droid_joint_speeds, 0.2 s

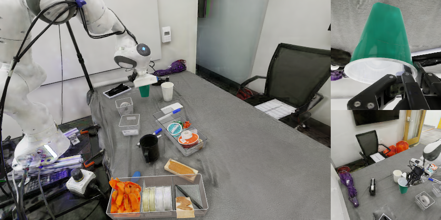R joints -33 29 52 -129 43 153 -113, 515 274 162, 0 66 -75, -100 4 4, 9. Camera 260 -731 621, 33 75 -57, 89 -44 -7

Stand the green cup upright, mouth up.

[-0.07, 0.09, 0.05, 0.01, -0.03, 0.02, -0.05, 1.00]
